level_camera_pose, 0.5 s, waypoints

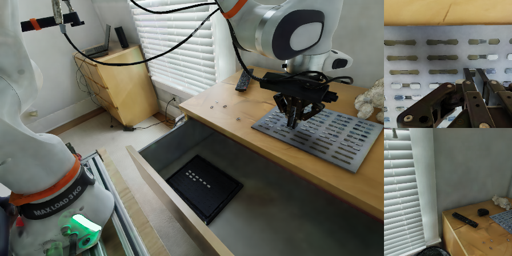R 246 378 455, 1 100 1, -65 0 76, 12. Camera 407, -10 60 79, 99 16 0
R562594364501600501435500576012

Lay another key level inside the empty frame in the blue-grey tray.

R561594364500600500435500576012
